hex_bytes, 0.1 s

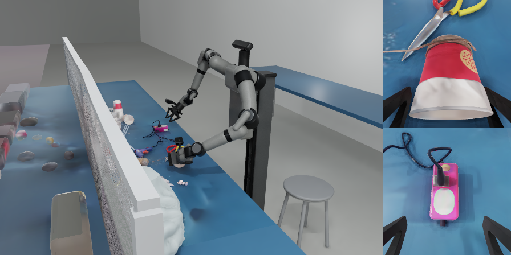R -159 759 2261, -66 71 -25, -35 0 94, 83. L -72 811 1690, -19 60 77, 97 0 24, 79. Camera 843, 0 34 94, 100 0 0

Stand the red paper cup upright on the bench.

80080080080080080014B8187F47FC80781A8032D1
